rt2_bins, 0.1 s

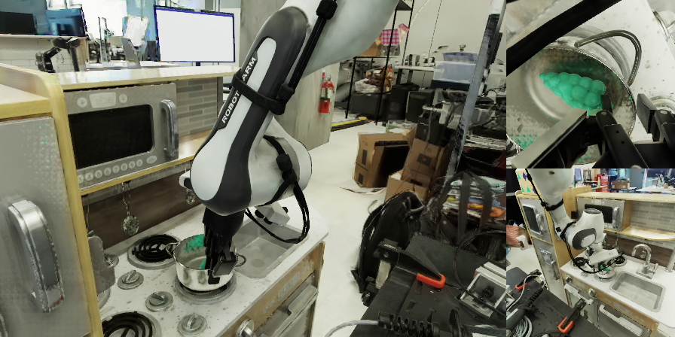R 628 30 66, 14 8 -99, -87 49 -8, 28. Camera 233 397 496, 59 -72 -36, -76 -65 4

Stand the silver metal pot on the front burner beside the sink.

0 128 128 128 128 128 128 169
